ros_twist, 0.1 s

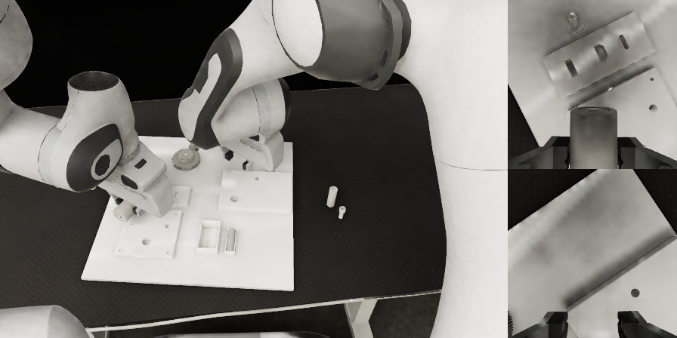R 537 -15 59, -1 2 -100, -66 -75 -1, 38. L 428 198 62, -1 1 -100, -57 -82 0, 32. Camera -122 3 726, 69 -5 -73, -7 -100 0

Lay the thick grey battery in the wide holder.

right_twist: {linear: {x: -0.058, y: -0.103, z: 0.004}, angular: {x: 0.00, y: -0.04, z: 0.22}}
right_gripper: {position: 0.040}
left_twist: {linear: {x: -0.042, y: -0.120, z: 0.011}, angular: {x: -0.04, y: 0.00, z: 0.38}}
left_gripper: {position: 0.000}
